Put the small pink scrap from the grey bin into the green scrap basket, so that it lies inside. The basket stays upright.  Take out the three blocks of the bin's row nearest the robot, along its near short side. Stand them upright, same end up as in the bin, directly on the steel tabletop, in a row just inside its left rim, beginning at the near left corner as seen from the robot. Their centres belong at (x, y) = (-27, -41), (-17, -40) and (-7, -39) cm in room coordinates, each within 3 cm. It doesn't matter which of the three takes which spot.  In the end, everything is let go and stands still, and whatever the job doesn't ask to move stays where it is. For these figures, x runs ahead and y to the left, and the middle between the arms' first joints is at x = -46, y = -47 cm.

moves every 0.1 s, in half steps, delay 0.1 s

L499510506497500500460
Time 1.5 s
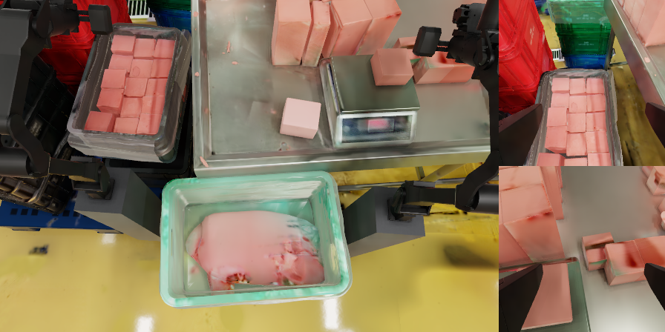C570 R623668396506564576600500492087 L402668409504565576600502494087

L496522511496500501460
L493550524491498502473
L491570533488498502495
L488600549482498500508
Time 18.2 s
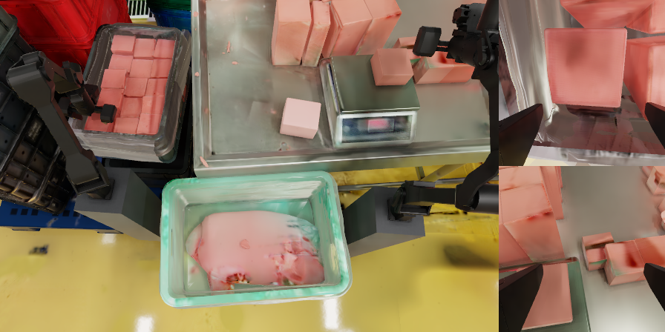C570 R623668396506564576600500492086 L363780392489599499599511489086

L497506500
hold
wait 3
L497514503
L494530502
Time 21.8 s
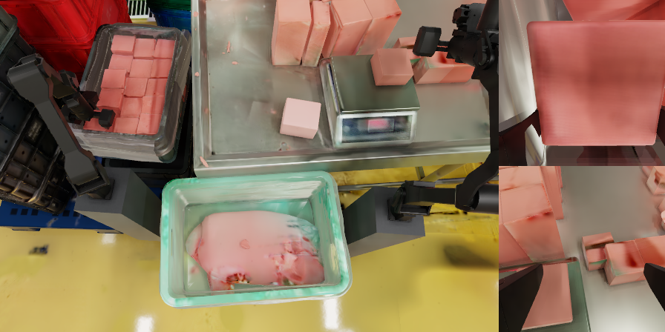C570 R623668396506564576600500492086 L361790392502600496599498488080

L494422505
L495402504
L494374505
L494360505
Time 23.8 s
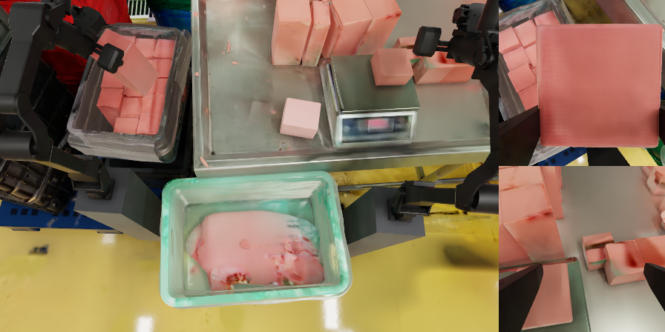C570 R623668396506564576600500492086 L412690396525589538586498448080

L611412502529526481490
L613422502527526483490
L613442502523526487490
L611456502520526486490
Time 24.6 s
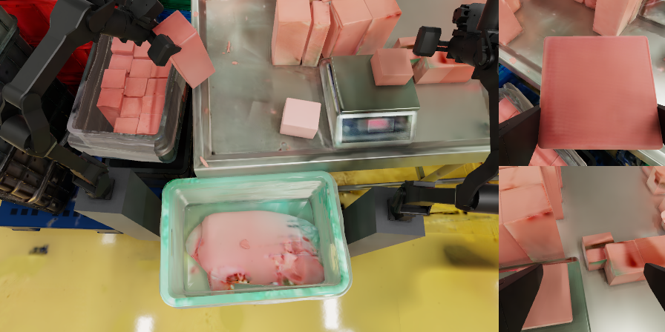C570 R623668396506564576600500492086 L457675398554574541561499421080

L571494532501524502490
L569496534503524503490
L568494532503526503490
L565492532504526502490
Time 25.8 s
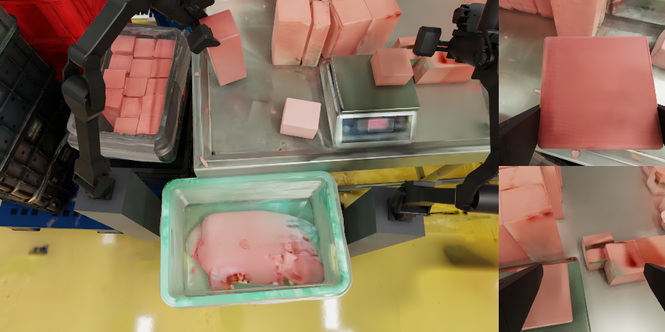C570 R623668396506564576600500492086 L481681409558579521535499406080

L500482500
L500494500
hold
hold
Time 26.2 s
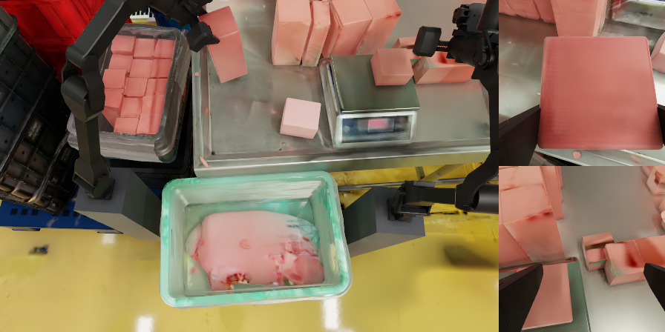C570 R623668396506564576600500492086 L481679409559577522535500406080

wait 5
L508510494500500503490
L511522491498500507490
L514534486496500514490
L517540483494500515490
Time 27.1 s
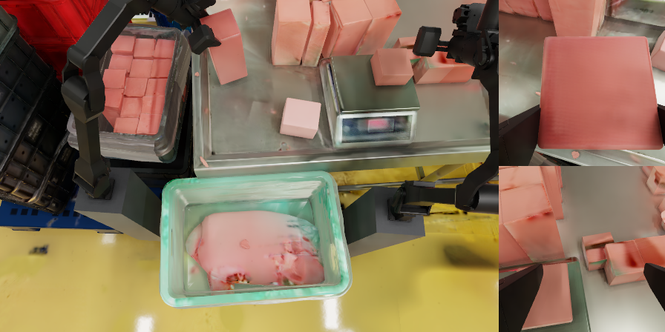C570 R623668396506564576600500492086 L482680408557579522534501406080

L511542488496500514490
L505538496496500511490
L500528500497500505490
L498524501498498504490
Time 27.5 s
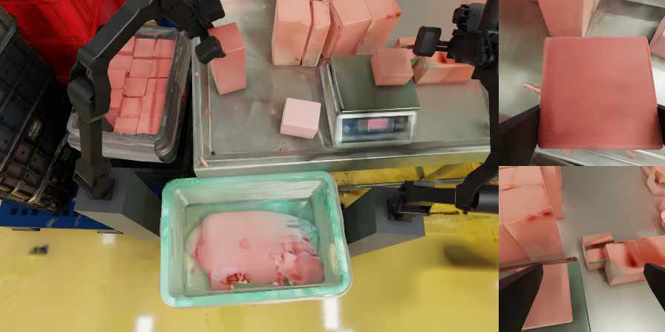C570 R623668396506564576600500492086 L484688405551584519534500406080

L500516500
L498508501
L498508501
L498510501
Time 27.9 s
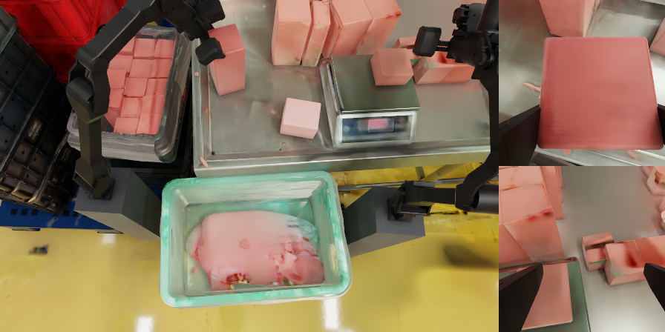C570 R623668396506564576600500492086 L484688405551584519534501406080

L498510501
L498510501
L498508501
L500508500
L498504501
L498504501
hold
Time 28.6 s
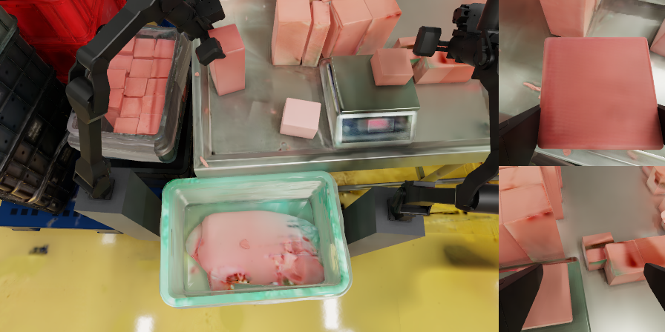C570 R623668396506564576600500492086 L484688406551584519535501406080

hold
L500502500501500502514
L500502500500500500507
L500502500500500500507
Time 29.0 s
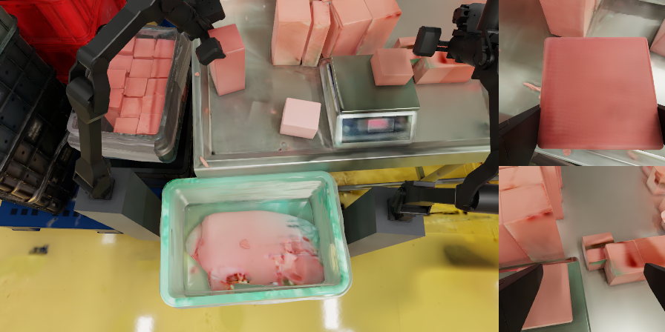C570 R623668396506564576600500492086 L484688405551584519534501406082

hold
L499504498
hold
L500504500
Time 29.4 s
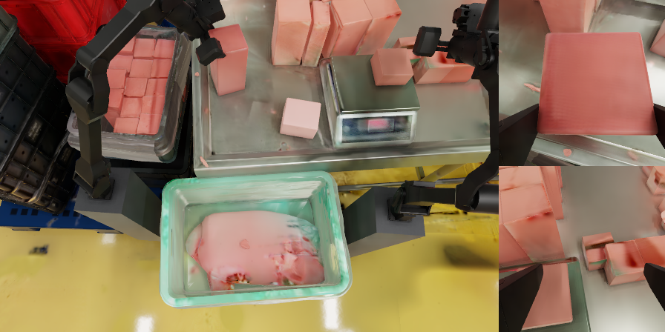C570 R623668396506564576600500492086 L484688405551584520534501406086

L496490498
L490476498
L482466494
L472460492500496500500
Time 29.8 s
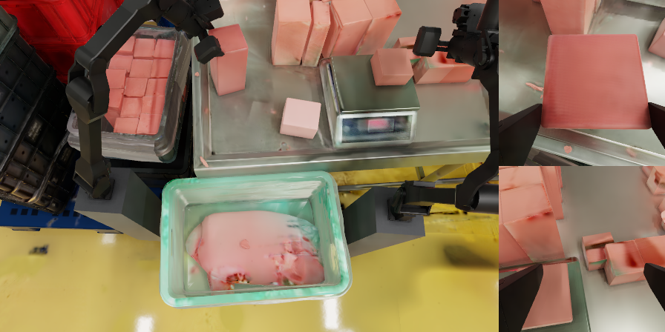C570 R623668396506564576600500492086 L483685405551584520534501406086

L449466482499484498500
L426474476499474496500
L402484472497470497500
L391490471497470500500
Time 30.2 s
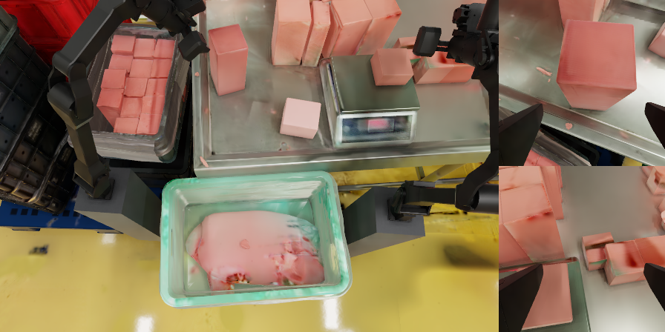C570 R623668396506564576600500492086 L471679401550583525545500411086

L386510478494486508500
L386532488489500515500
L387560498485518523500
L388574502484530528500
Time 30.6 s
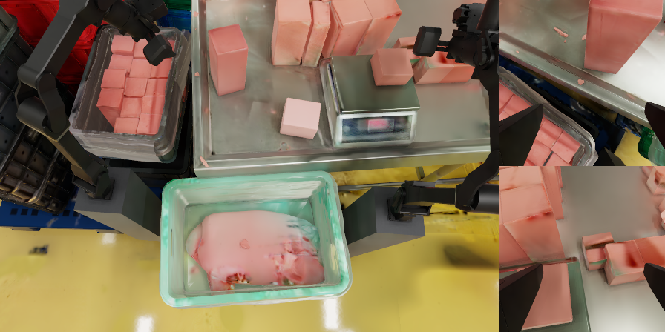C570 R623668396506564576600500492086 L448681398542587524552499415086

L392594504484536531500
L399608503483536530500
L419626502483536527500
L434634502483534524500
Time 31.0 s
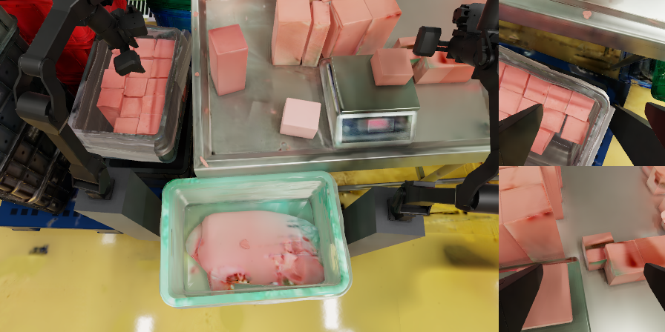C570 R623668396506564576600500492086 L427700398528596505530496405086

L450642502485532523500
L454644501487530521500
L457644502488530520500
L459642500488528520500
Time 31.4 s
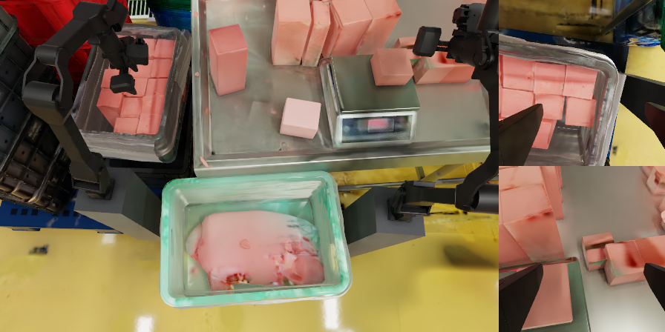C570 R623668396506564576600500492086 L416728398513599490509489401086

L467636501491522518500
L474634500494518515500
L484626500496510508500
L489620499498506507500
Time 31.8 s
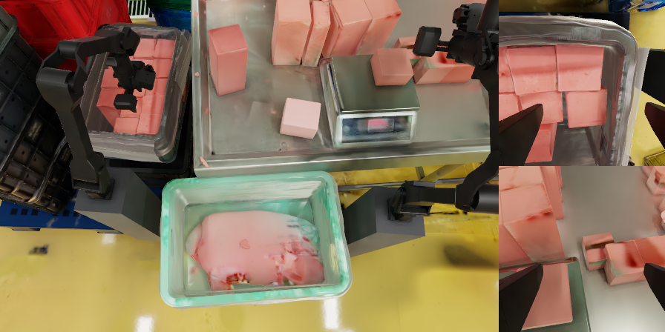C570 R623668396506564576600500492086 L410755397500599484496484401086

L494606499
L500594500
L500564500
L499542498
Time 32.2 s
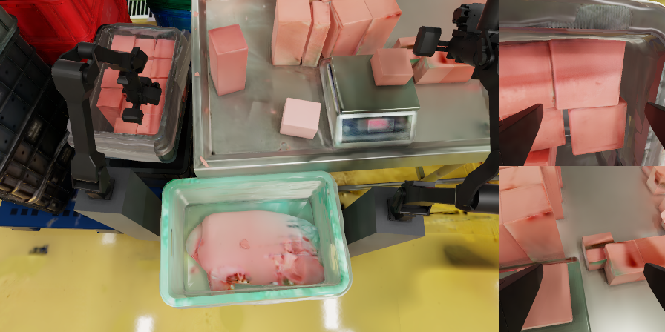C570 R623668396506564576600500492086 L409775397498599484495484401086

L499518498
L500508497
hold
hold
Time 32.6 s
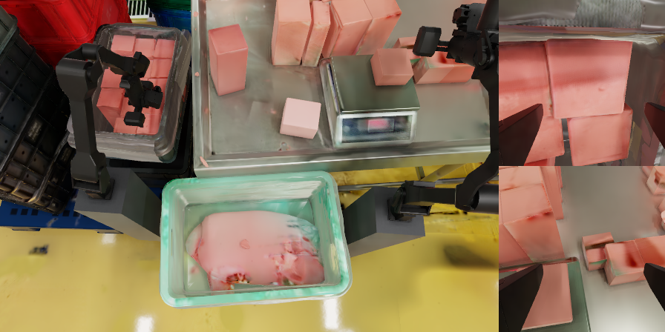C570 R623668396506564576600500492086 L409779397498599483494483402086

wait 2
L503516500
L506528501
L507536499
L506536501
L503530500
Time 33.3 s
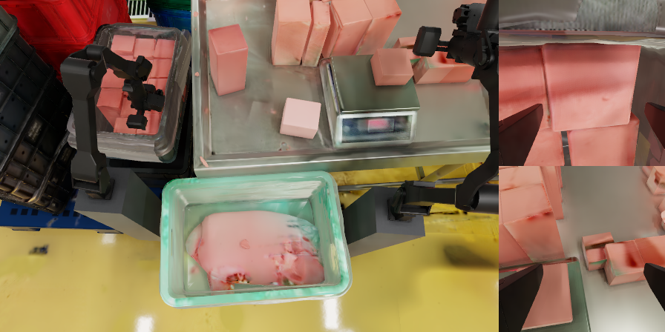C570 R623668396506564576600500492086 L410784396498599483494483402086

L502520499
L500510490
L499504480
L499504480509500498500
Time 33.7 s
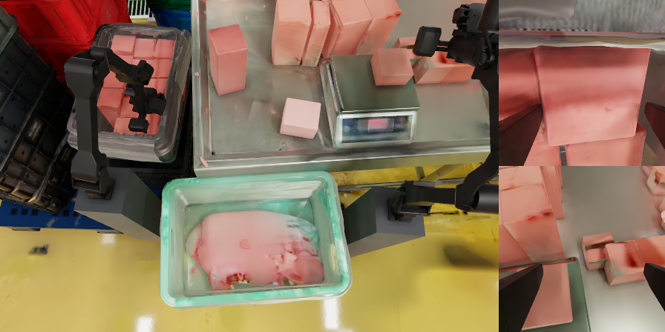C570 R623668396506564576600500492086 L410788395498599484494484402086

L499506480516500497500
L500508482517500499500
L499510486518500500500
L498512488510500500500
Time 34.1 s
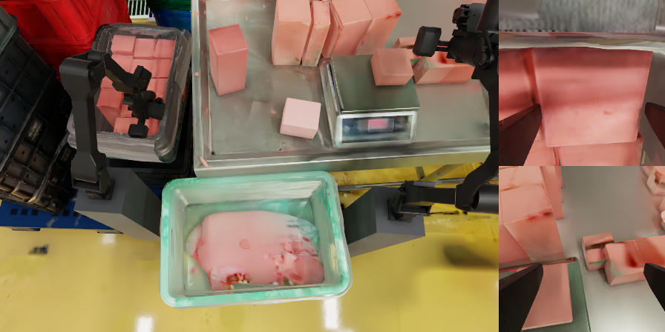C570 R623668396506564576600500492086 L410788393499600496494496400086

L499512493
L499514493
L500516490
L499514498
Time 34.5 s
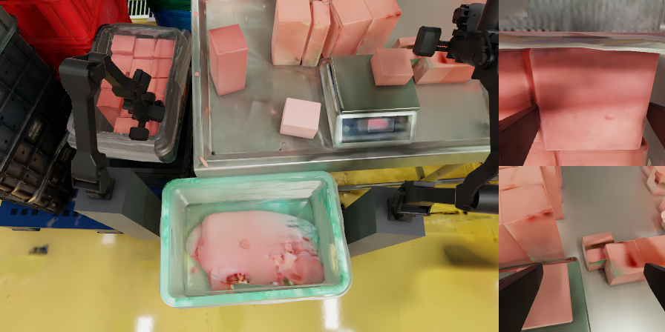C570 R623668396506564576600500492086 L410790393500600500494500400087

L499512506
L500508503
L499504496
L499504493
